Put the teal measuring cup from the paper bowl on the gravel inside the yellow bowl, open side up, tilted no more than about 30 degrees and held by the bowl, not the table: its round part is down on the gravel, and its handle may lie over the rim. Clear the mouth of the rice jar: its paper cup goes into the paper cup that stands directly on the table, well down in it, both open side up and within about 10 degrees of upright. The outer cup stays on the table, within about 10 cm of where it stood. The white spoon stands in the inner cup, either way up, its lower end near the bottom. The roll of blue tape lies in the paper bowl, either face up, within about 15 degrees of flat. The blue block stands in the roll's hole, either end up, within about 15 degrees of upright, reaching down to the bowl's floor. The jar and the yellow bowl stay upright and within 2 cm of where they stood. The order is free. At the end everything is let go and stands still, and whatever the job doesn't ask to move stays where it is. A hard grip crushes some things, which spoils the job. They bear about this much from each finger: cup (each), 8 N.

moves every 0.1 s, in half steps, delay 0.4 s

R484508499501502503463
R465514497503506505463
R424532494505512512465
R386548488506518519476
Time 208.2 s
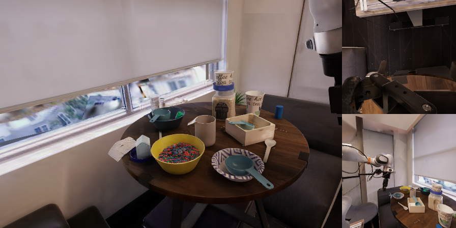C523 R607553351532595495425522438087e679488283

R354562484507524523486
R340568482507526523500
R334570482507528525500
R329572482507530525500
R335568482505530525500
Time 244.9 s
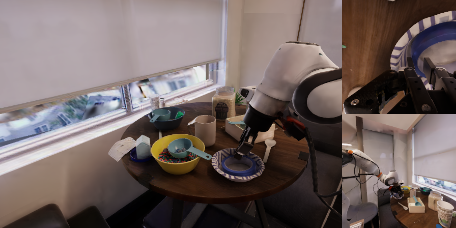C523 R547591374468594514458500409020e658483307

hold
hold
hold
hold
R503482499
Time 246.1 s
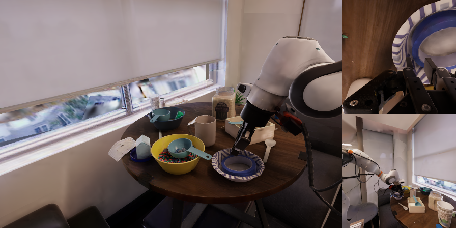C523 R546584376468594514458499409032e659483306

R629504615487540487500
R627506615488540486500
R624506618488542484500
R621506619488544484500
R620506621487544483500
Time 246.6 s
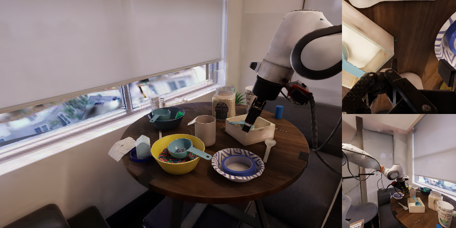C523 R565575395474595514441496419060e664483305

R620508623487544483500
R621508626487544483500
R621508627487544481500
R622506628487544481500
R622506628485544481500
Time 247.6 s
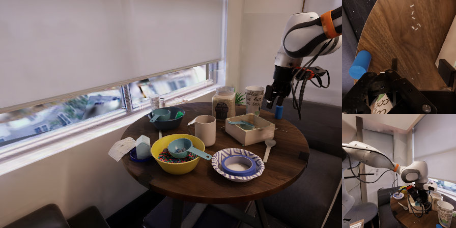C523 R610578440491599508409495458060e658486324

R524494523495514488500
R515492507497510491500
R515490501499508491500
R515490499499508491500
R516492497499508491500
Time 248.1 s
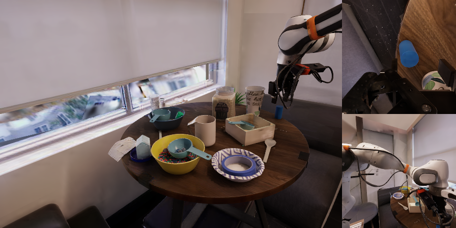C523 R621579453495600505405497470060e654490335

R513492498498506493500
R509496499499504496500
R506498500
hold
hold
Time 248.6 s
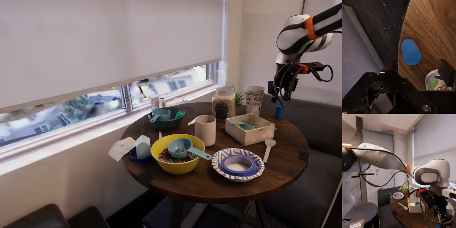C523 R622578453498600504404499473060e654490336

hold
hold
R500522500
R500544500
R500562500
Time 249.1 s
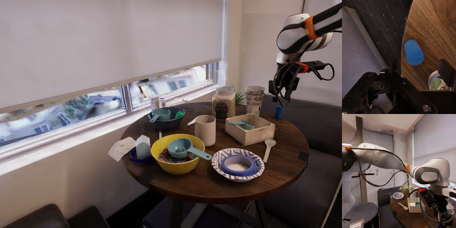C523 R623578453499600504403500474060e653491337

R499574502
R499558504
R499536504
R497514501505498504500
R497504501505498504500
R497502501505498504500
R497502501505498504500
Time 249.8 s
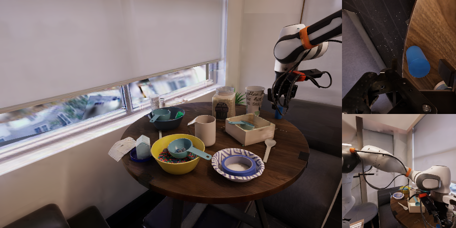C523 R623587453501600501403501474060e652492339

R499502497505498504500
R499502496
R500498494
R500496494
R499496496
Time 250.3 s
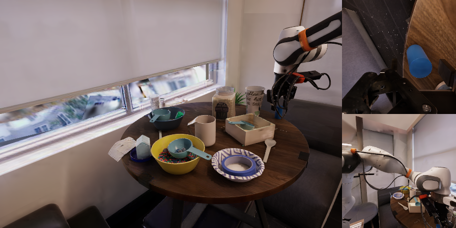C523 R623589454501600503403502474060e652492340

R499498497
hold
hold
hold
hold
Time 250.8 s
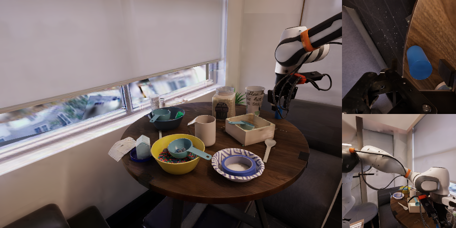C523 R623589454500600504404501474060e652492338

R497502501499502502460
R497502501499502502460
R497502501500502500460
R499502502500500500460
R499502502500500500463
R499502502500500500470
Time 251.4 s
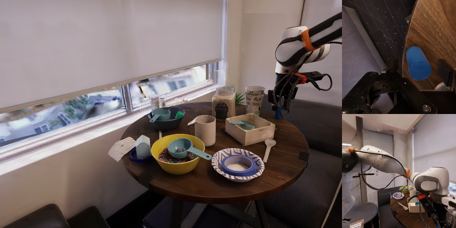C523 R623588453499600504404500474047e653491338

R499502502500500500471
R499502502500500500471
hold
hold
hold
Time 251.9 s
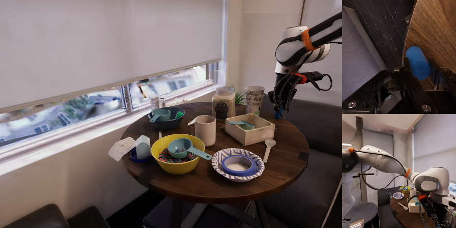C523 R623588453499600504404500474030e653491338

hold
R499488502
R499474502
R493448496
R489422488
R487416481
R490420474
R495444477495502496490
R500464481495504496490
R502480486496504494490
R504486489496504494490
R504486489496504494490
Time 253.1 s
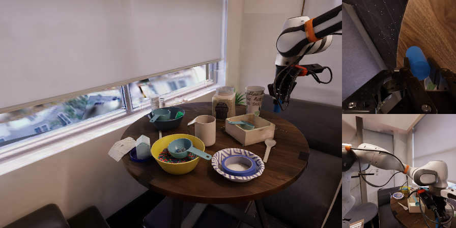C523 R620578453497600506404499472030e654490336

R506486489496504494490
R504486493497504495490
R505488497
R506492500
R506496500
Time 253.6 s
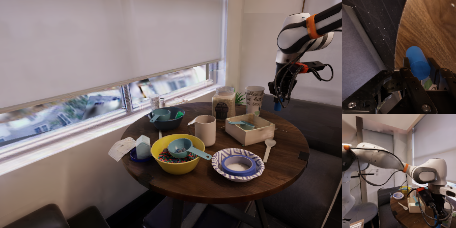C523 R620577451498600504404499473030e654490335

R506500500
R504500499
hold
hold
hold
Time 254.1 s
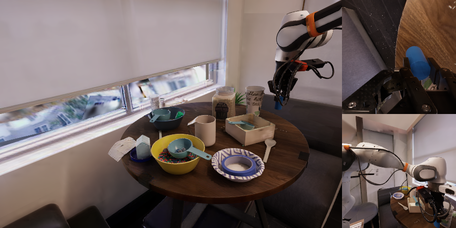C523 R620576451500600504403501474030e654490335

hold
R488496484500496500490
R476490471500492500490
R447478437500482500490
R423470408500476500490
R403466378500468500490
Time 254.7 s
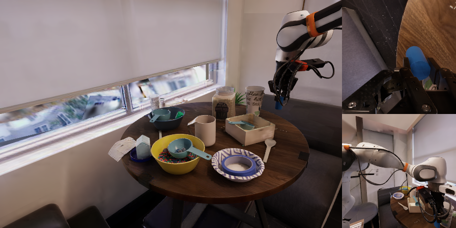C523 R621575451500600504403501474030e654489334

R395466363500464500490
R393472356500464500490
R396480355500464500490
R397492357500464500490
R396500359501464498490
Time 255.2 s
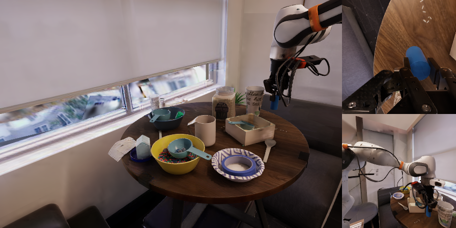C523 R608570439500600503407501462030e654487328

R398506362501464498490
R397510364501464498490
R397512365501464498490
R395516365500466500490
R394520367500466500490
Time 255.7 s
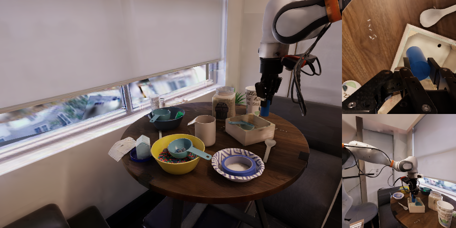C523 R583566410499600502421501439030e657484316

R391526368500466500490
R389530369497466501490
R384534372497466501490
R402562401497472503490
R416586429496480505490
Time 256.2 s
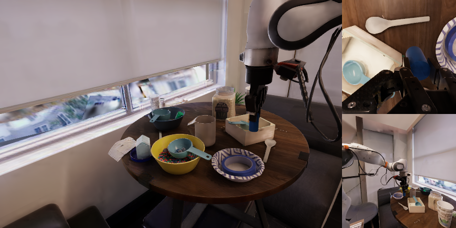C523 R562567384501600503437503422030e656484311

R443596467498490506490
R466594489498496506490
R479580501
R484564503
R487542502501500504531
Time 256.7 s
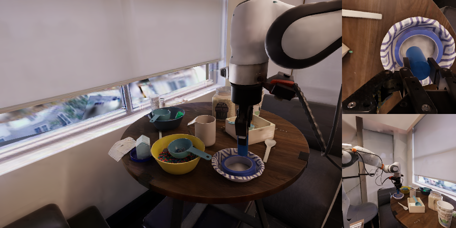C523 R547576365502600502452503412030e651484310

R489526503501500504531
R489514503501500504531
R486512504503500505522
R486510504503500505513
R486510504
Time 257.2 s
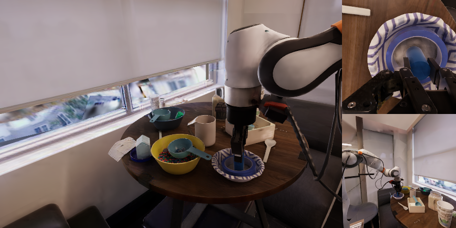C523 R546586364502600501453502412034e648485313

R491512501
R496510501
R497508501
hold
hold
